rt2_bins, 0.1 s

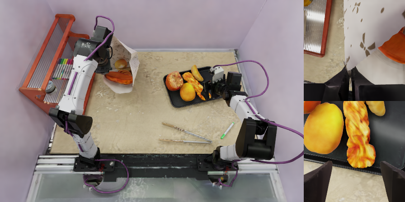R 372 -292 111, 70 33 -64, 42 -91 -1, 78. L 363 243 294, 49 20 -85, 17 -98 -13, 4. Camera -155 24 977, 47 -1 -88, -1 -100 0

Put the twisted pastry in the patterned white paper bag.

0 129 126 127 128 127 128 44 128 128 128 128 128 128 255
